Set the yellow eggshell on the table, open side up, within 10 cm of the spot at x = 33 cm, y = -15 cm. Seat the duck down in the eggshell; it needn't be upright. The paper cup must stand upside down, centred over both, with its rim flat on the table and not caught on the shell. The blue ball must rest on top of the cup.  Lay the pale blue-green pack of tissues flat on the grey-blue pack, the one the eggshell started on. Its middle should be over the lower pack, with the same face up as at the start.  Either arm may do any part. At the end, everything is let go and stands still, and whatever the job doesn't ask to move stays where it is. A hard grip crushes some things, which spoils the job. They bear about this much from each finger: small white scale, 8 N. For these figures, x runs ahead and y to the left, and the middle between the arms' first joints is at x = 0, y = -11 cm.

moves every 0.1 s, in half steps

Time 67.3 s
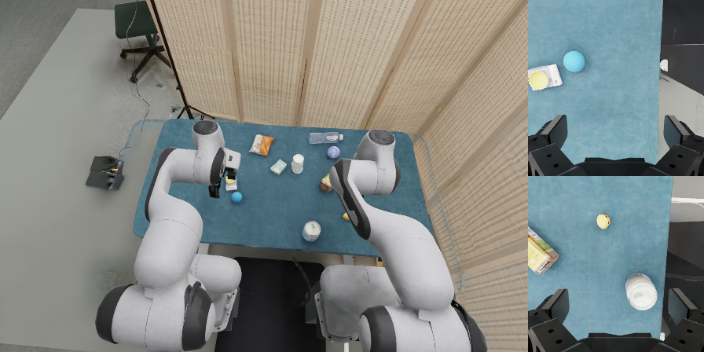C561 R587739369501600499494499400085e579654251 L465740376499600497489497401085e454654262

L501518514
L500538528
L502558540
L500560544
L500556544502498500500
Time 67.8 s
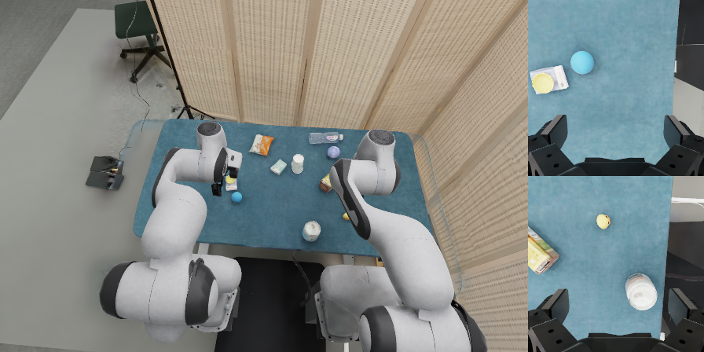C561 R587739369501600499494499400085e579654251 L465751384500600497489497401085e455650273

L500554544
L502556544
L502558544
L502558544
L500558544502498500500
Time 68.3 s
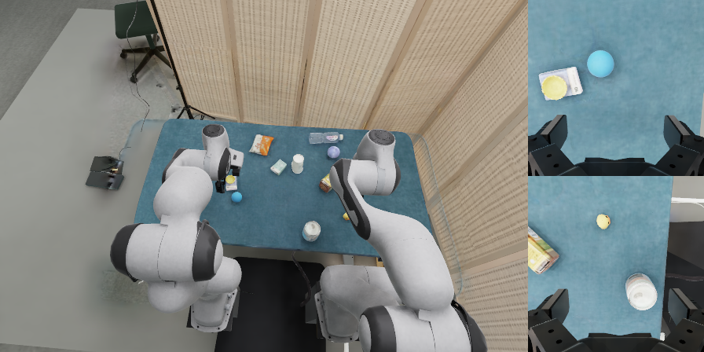C561 R587739369501600499494499400085e579654251 L465766394500600498490498401085e457647292

L500556544
L500556544
L502556544
L502556546
L500558544
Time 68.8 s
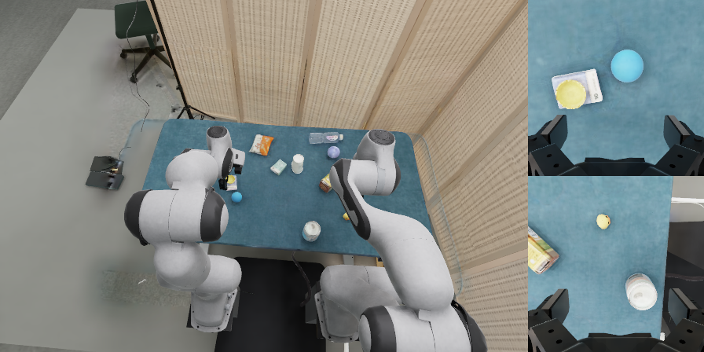C561 R587739369501600499494499400085e579654251 L466779404500600498491498400085e458648310

L500558544502500500500
L500558544
L502554540
L500534526
L500526522502498500500
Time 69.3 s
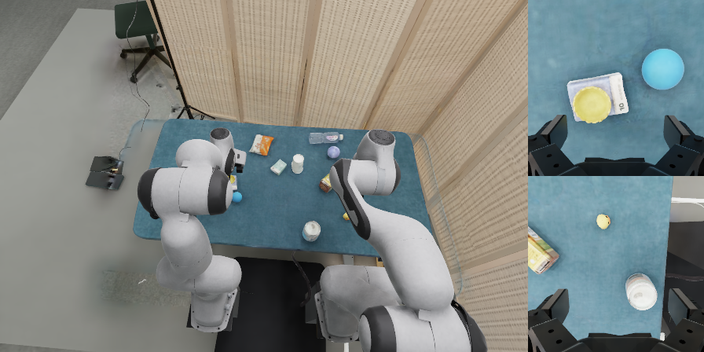C561 R587739369501600499494499400085e579654251 L466793414500600499491499400085e459653328

L500522520
L500530522
L500530520
L499516514
L501510508
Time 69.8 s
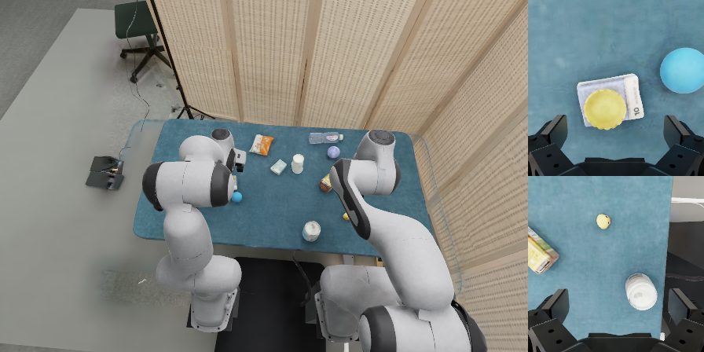C561 R587739369501600499494499400085e579654251 L466798418500600500492500400085e460656334

L501512508
L501516510
L501516512
L501514512
L501510510
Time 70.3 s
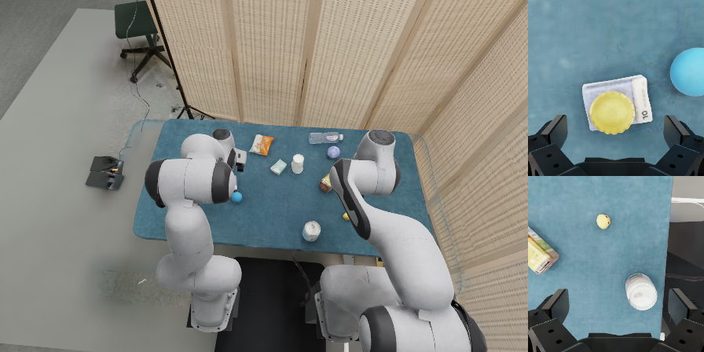C561 R587739369501600499494499400085e579654251 L466801420500600500492500400085e460658337

L500508504
hold
hold
hold
L500510502500500500485
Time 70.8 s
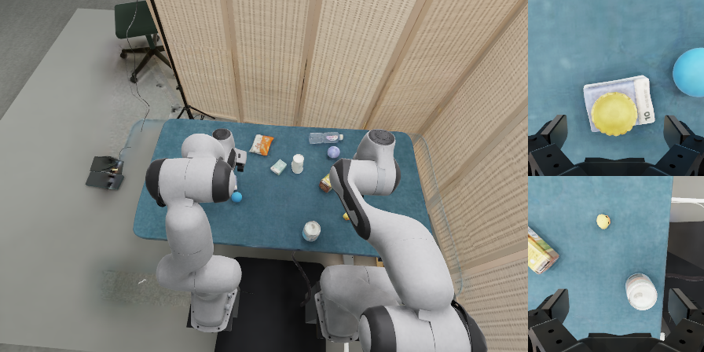C561 R587739369501600499494499400085e579654251 L466802420500600500492500400083e460658338

L502516502500500500485
L502518502500500500489
L502514502
L502512502
L502514502
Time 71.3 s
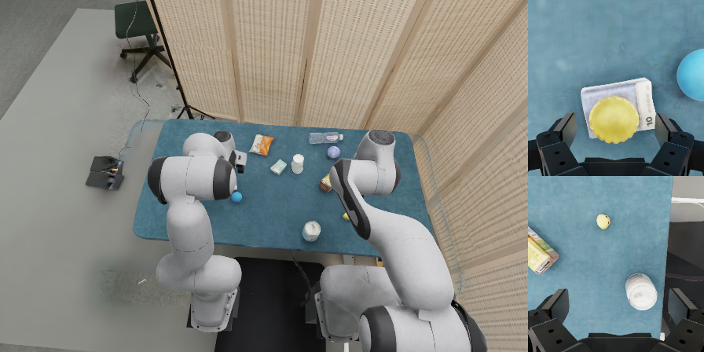C561 R587739369501600499494499400085e579654251 L466805420500600500492500400070e460660340

L502510502
L502506502500500500460
L500502502500500500460
L500502502500500500460
L500502502500500500460
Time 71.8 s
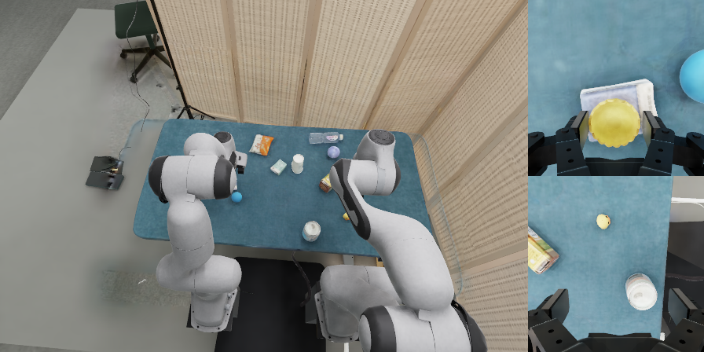C561 R587739369501600499494499400085e579654251 L467806420500600500492500400045e460660341

L500502502500500500460
L500502502500500500460
L502502500500500500460
L500500500500500500460
hold
L504480498
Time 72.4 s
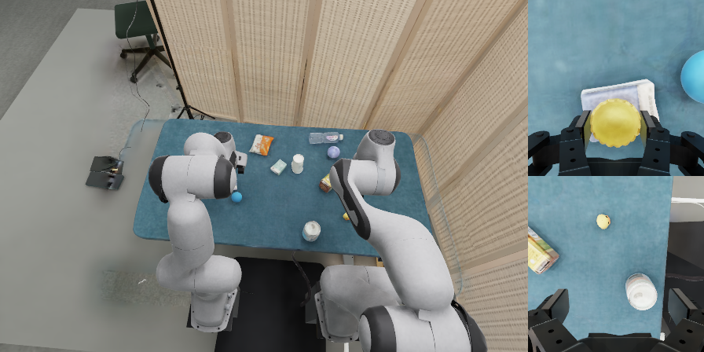C561 R587739369501600499494499400085e579654251 L467806421501600500492500400042e460660341

L508458495
L523442486
L536444477
L550462472
L552470471
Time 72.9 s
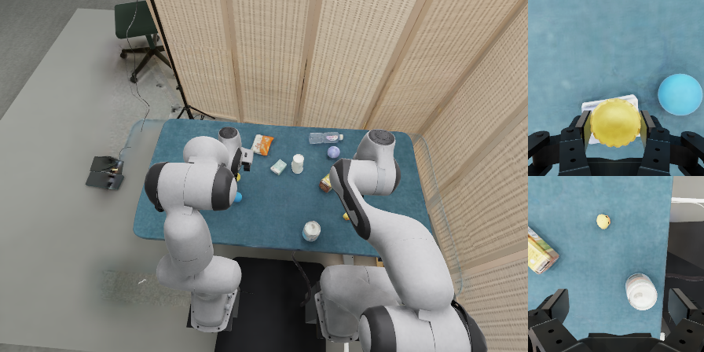C561 R587739369501600499494499400085e579654251 L475795417501600500491500400042e462655332

L553482469
L555488467
L557500465
L557502469
L557506469
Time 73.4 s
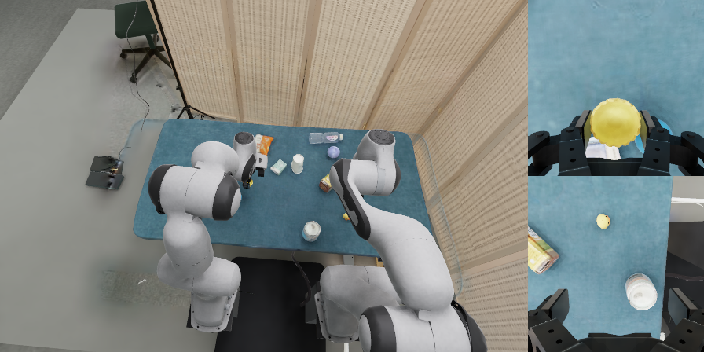C561 R587739369501600499494499400085e579654251 L490794409501600500491500400042e465653327

L557508469
L555512469
L554514471
L554516473
L558518473
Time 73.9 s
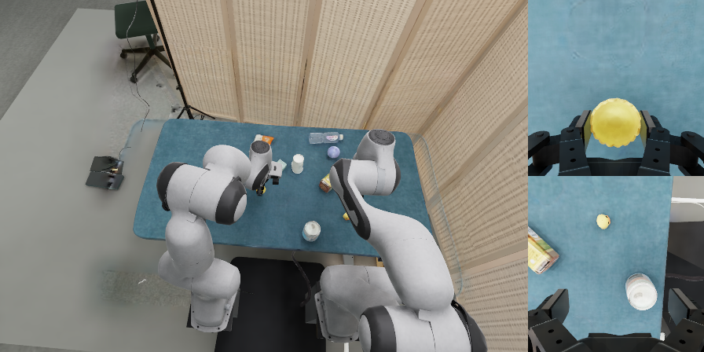C561 R587739369501600499494499400085e579654251 L505797401501600500491500400042e469654327

L558518471
L556516471
L556516471
L556516473
L558516473
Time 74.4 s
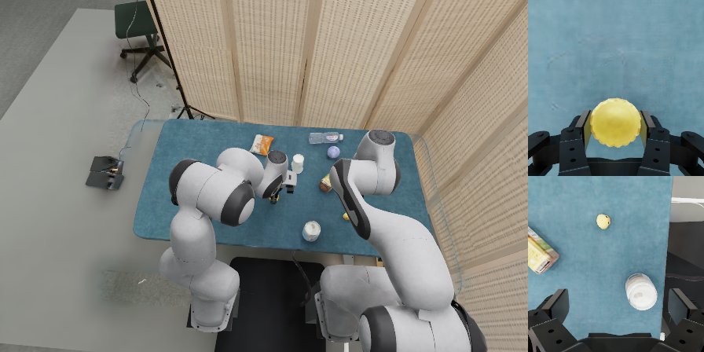C561 R587739369501600499494499400085e579654251 L520802394501600500491500400042e474656329

L556516473
L550516475
L542516480
L533514487
L521518492
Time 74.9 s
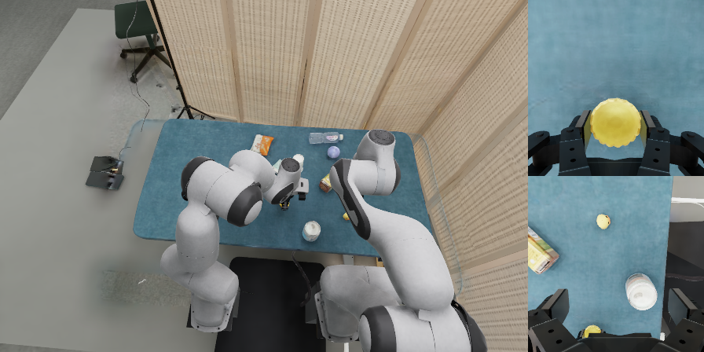C561 R587739369501600499494499400085e579654251 L531806388501600500491500400042e479658331

L512520495
L508520495
L506514497
L506508497
L504510500
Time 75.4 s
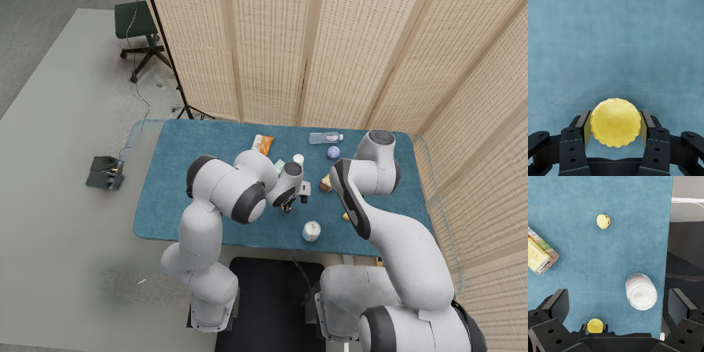C561 R587739369501600499494499400085e579654251 L533809387501600500492500400042e482660333

L502514502
L502514502
L500510502500500500528
L500504500500500500528
L500502500500500500528
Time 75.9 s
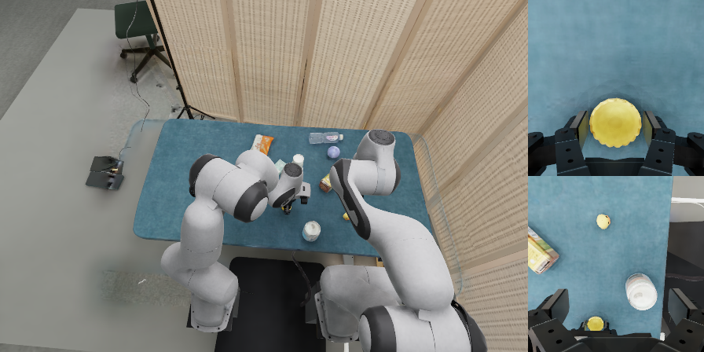C561 R587739369501600499494499400085e579654251 L534812387501600500492500400053e483661335

L500502500500500500521
L500500500500500502512
hold
hold
hold
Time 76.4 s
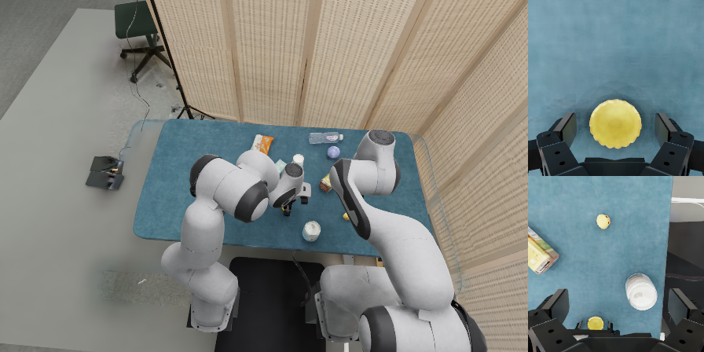C561 R587739369501600499494499400085e579654251 L534812387500600500491500400070e483661335

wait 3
R506522501 L500480504
R512544505 L499460506
R519566508 L496454526500488500500
R519568510 L494464543500476498500
R519566508 L493490559500472498500
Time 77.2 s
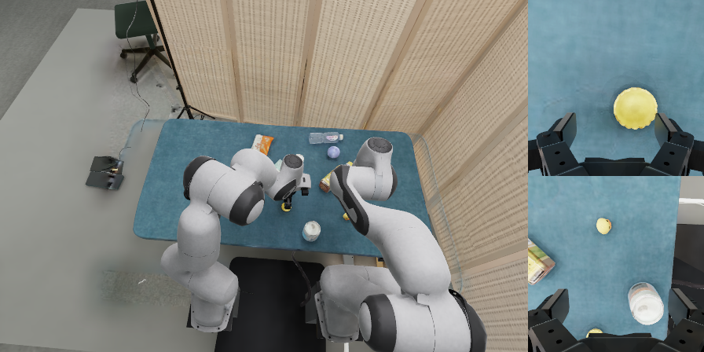C561 R590751370501600498494499400085e579652257 L533804394500600501503501400070e480659332

R519566508 L493500561500472500500
R521568508502502500500 L496504563498472500500
R521568510 L496502563498472500500
R521568508 L494500563500472500500
R519568510 L494502563500472500500
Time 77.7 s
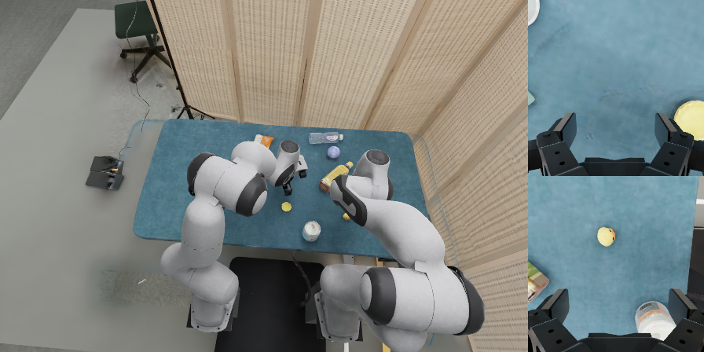C561 R595769371500600499493499400085e580648269 L530804410500600501530501404070e482664339

R519568510 L495502561500472500500
R519568508 L496502563498472500500
R521568508 L496500563500472500500
R521568508 L496500563498470500500
R521568510500500502500 L496502563500470500500
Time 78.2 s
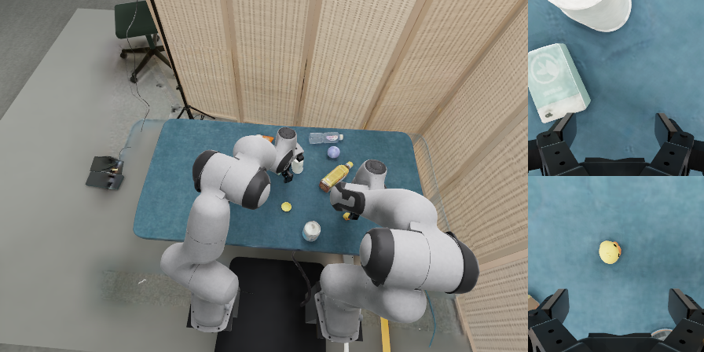C561 R599786373500600499493499400085e583646287 L528804426500600501554501416070e484669345

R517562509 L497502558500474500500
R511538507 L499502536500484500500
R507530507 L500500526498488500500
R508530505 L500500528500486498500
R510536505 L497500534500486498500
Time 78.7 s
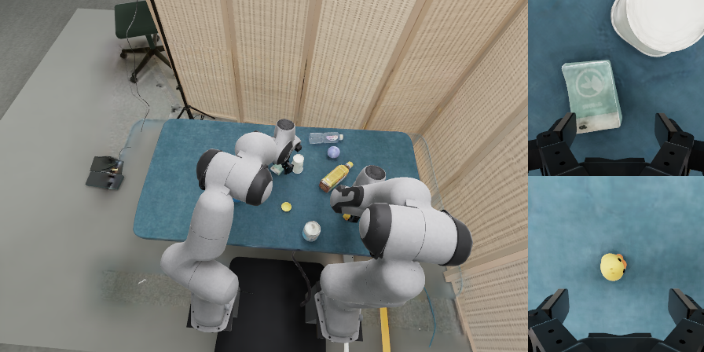C561 R602797374500600499493499400085e585648300 L528804436500600501567501426070e485674349

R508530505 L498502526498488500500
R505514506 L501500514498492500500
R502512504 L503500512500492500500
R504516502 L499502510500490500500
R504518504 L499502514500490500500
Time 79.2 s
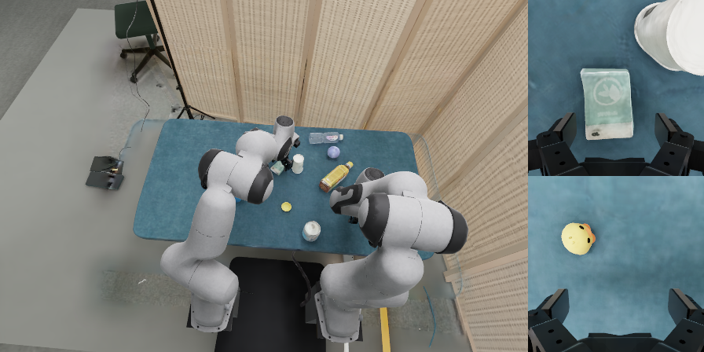C561 R603801375500600499493499400085e586649306 L527805440499600500573501432070e486676351

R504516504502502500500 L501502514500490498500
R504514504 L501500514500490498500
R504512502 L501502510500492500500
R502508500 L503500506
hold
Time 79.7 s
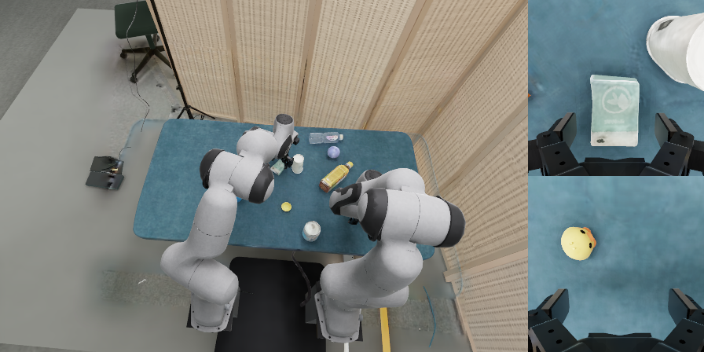C561 R604804375500600500492500400085e587650310 L527805443500600500577500437070e486678352

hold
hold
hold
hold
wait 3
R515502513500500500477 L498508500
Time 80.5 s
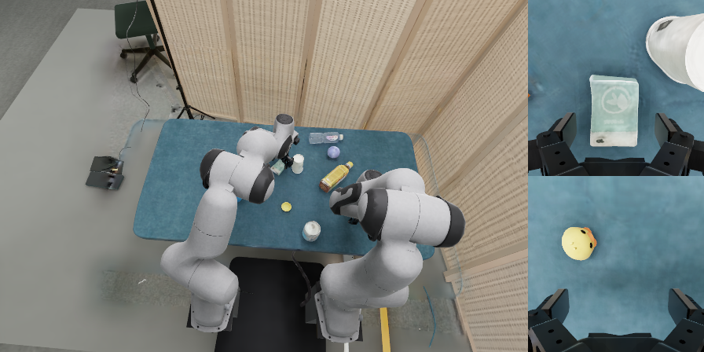C561 R604804376500600500492500400083e587650311 L527805443500600500577500437070e487678353

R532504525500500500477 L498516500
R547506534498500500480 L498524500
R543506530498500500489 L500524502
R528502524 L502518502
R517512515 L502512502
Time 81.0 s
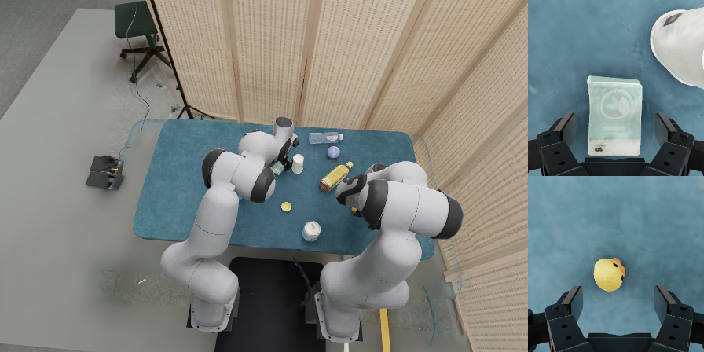C561 R613804382500600500492500400062e589652316 L527810443499600500577500437070e487680354

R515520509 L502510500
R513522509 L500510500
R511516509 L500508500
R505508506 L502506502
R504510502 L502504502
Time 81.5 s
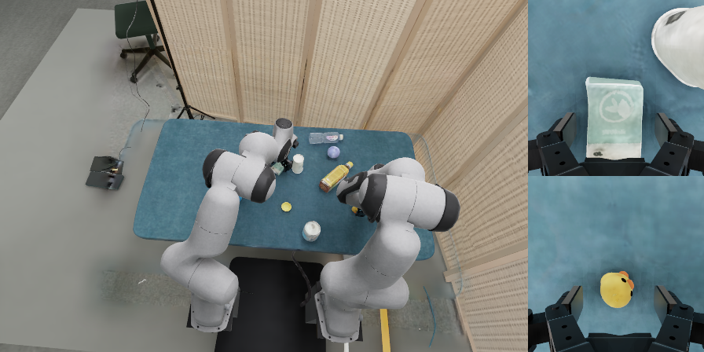C561 R616809384500600500492499400062e591655322 L527811442499600500577500437070e488681354

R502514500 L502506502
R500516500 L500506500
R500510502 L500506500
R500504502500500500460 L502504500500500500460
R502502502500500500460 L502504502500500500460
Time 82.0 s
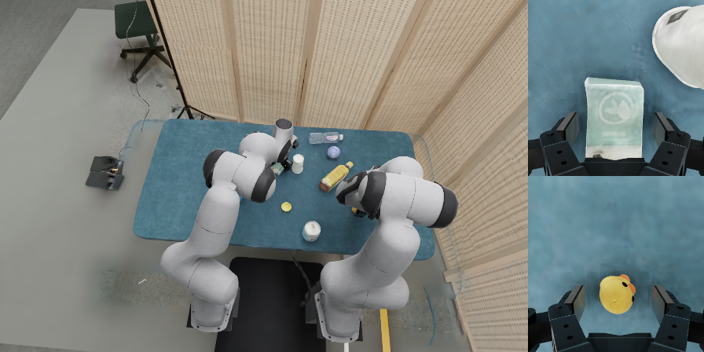C561 R616811384500600500492500400054e592656324 L527812442499600500577500437061e488681355

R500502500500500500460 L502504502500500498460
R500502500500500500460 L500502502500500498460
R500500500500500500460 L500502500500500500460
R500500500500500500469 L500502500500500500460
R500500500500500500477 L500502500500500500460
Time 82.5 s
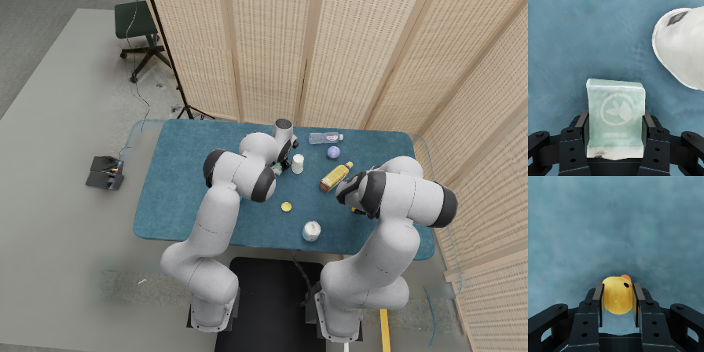C561 R616811384500600499492499400023e592656324 L527813443500600500577500437042e488681355

R500500500500500500478 L500502500500500500460
R500500500500500500478
R500478500500496500490 L498488498
R500454500500494500490 L496476498
R500430498500486500490 L485466493500494500490
R499424494500480500490 L479466490500490500490
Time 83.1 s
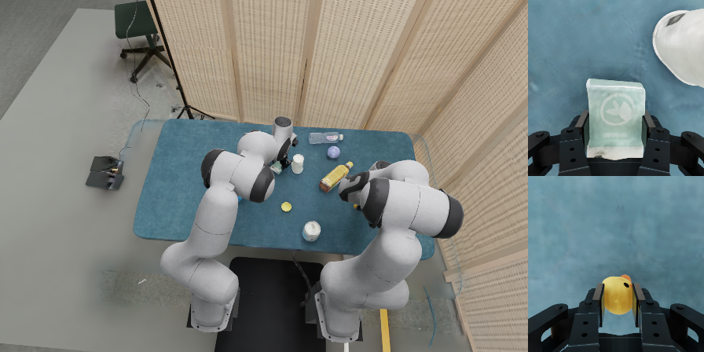C561 R616802385500600500500500400023e590652316 L525808442500600500579500439042e487679354

R499442494500482500490 L479476490500492500490
R499442494498482500490 L477486488500490500490
R500438496498478500490 L471490487500488500490
R500440498500482500490 L471492487500490500490
R482454498500480500490 L469490487502490500490
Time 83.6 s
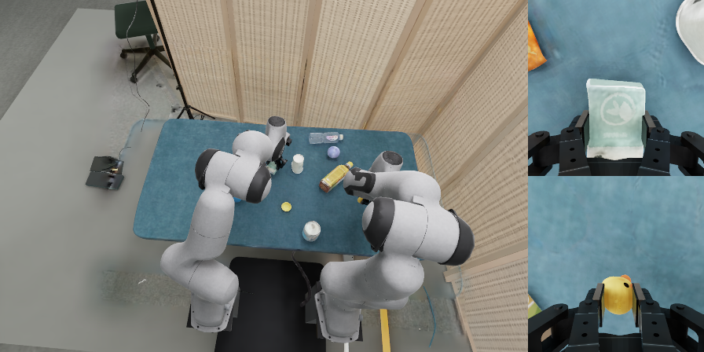C561 R615786385500600500518500402023e587648301 L519806440500600500584500446042e484674351

R463470495498474500490 L465490485502486500490
R440486497498472500490 L456490480500484500490
R436500498500472500490 L456490480500484498490
R434516498500472500490 L460490481500484498490
R436518500500472500490 L458492482500484500490
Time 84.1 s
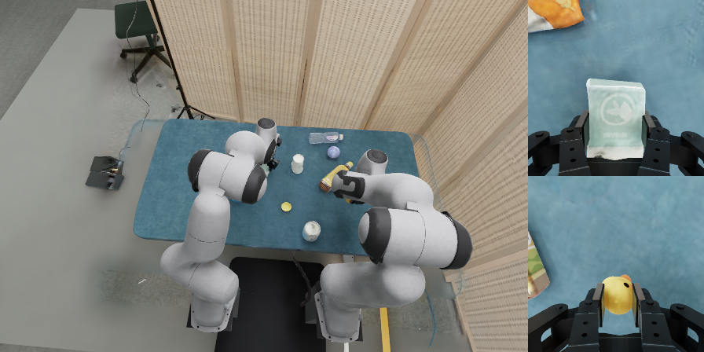C561 R600785385500600499543499410023e584647297 L508804436500600500591500459042e480669347

R434514504500472500490 L458490480500484500490
R436516504500472500490 L458490482502484500490
R434516502500472502490 L458490482502484500490
R434518500500472502490 L456492482500484500490
R434516502500472500490 L460490481500486498490
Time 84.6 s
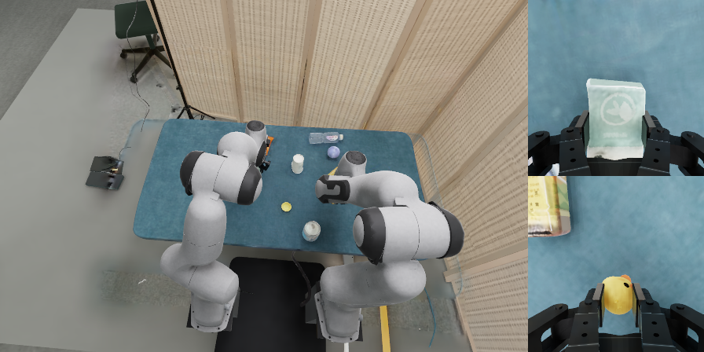C561 R583789386500600499565499424023e582648301 L497802431499600500596501473042e477665344

R434516502500472500490 L458490482500486498490
R436516502500472500490 L458492480500484500490
R438514503502472500490 L458492482500484500490
R436516504500472500490 L460494481502484500490
R434516504500472500490 L458494482502484500490
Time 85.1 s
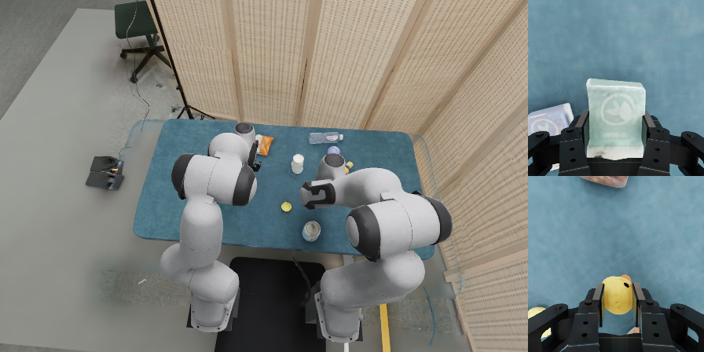C561 R566793386500600499583500445023e578649305 L486801427499600500599501488042e473662340

R436516504500472500490 L456498480500484500490
R436514504500470500490 L458496482500484498490
R436516502500470500490 L458496482500484498490
R436516506500472500490 L458496480502484500490
R436516504500472500490 L460498481500484500490
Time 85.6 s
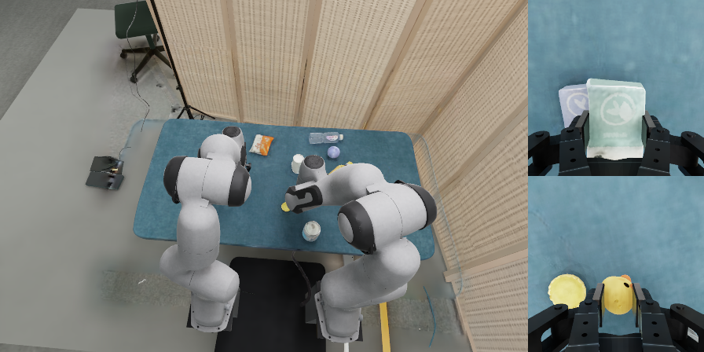C561 R549797387500600499595500469023e574651312 L475801423500600500600500503042e470660338

R436516504500472500490 L460502483500486500490
R442516503500474500490 L469506487500488500490
R454518502500478500490 L477510490502490500490
R466516503500482500490 L489510491502494498490
R478520504500490500490 L492512495
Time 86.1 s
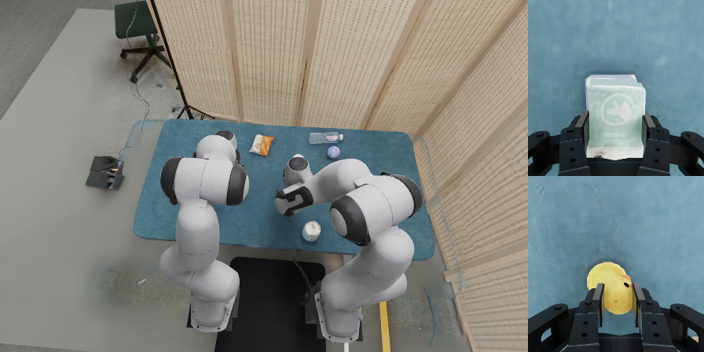C561 R536802387500600499599500489023e571653318 L468803420500600500599500511042e469659338

R486522503500496500490 L494512499
R494522503502498498490 L498512500
R496516500502496498490 L500508500
R494510501 L500506500
R496512502 L498506500
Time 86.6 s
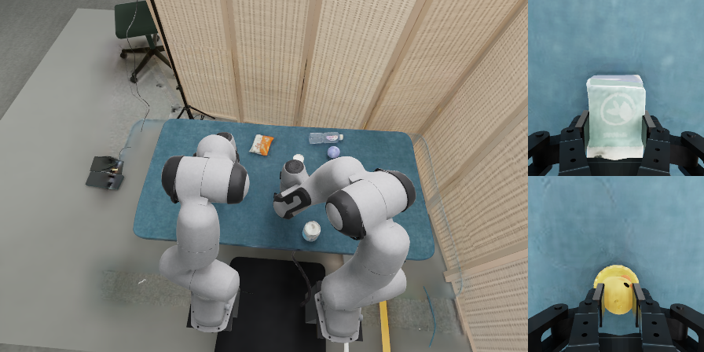C561 R534806387500600500600500492023e569656322 L467806420500600500599500511042e469660339

R500514502 L500508500
R500516500 L500508500
R500512500 L500506502
R500504502
hold
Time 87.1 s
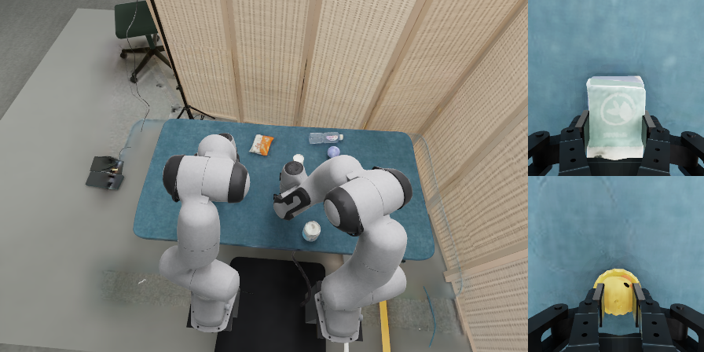C561 R534808387500600500600500492023e569657325 L467807420500600500599500511042e469661341

hold
hold
hold
R500500498500500500539 L500498500500500500530
R500498498500500500539 L500496500500500500530
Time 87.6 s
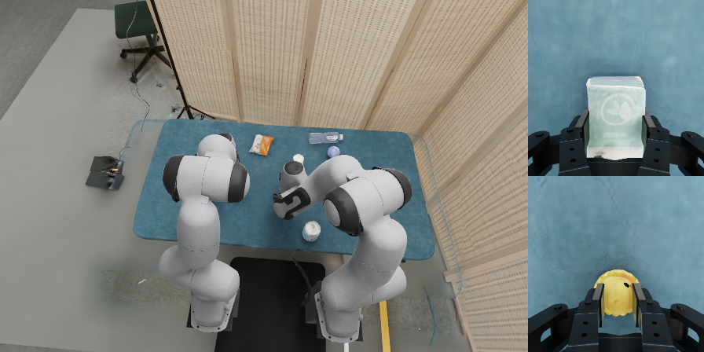C561 R534808387500600500600500492023e569657325 L467807420500600500599500511042e469661341

R502476502500500500539 L500478500500500500530
R502456504500500500530 L500462498500500500522
R508446523498500500530 L498442496498500502514
R511454539498502500521 L497436494498500502505
R517472559498502500513 L500448496
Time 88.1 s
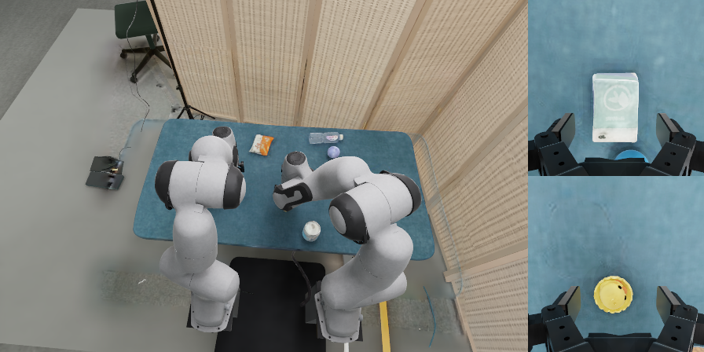C561 R536798393501600500600499491068e571654319 L467796420500600500599500511072e467656334

R518480563 L500460496
R516486563 L497484494
R516484565500502502500 L500494496
R516482563 L500500496
R518484563
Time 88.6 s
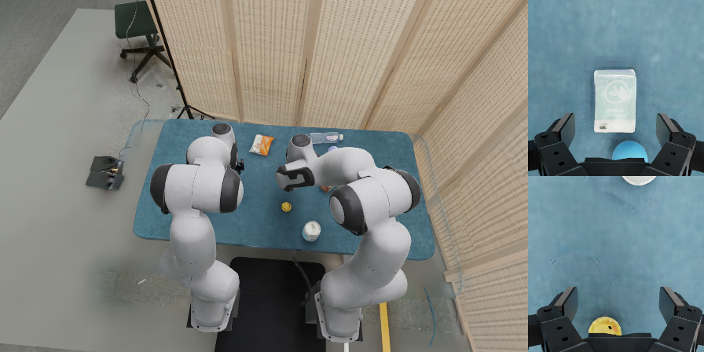C561 R541793410500600500599500490070e573656325 L468792420500600500599500511072e465655330

R516486563
R516484567
R516486565498502500500
R518490565
R518496567
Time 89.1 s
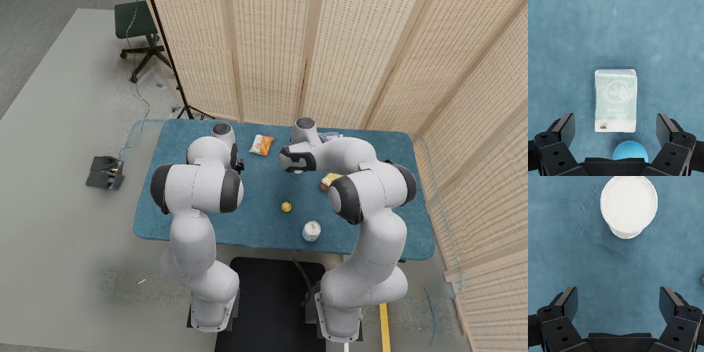C561 R546790426501600500599499489070e574661332 L467793420500600500599500511072e465655330

R516500563
R510500541
R507502532
R507500530
R509502535500502500500
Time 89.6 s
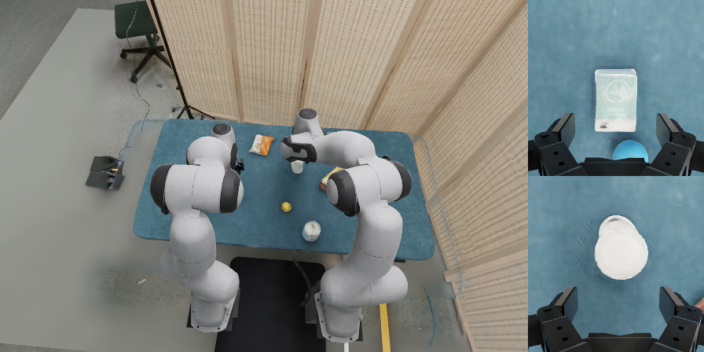C561 R549789437501600500599499488070e574665338 L467792420500600500599500511072e465655330

R509502529
R504502518
R503500514
R503502514
R505502516
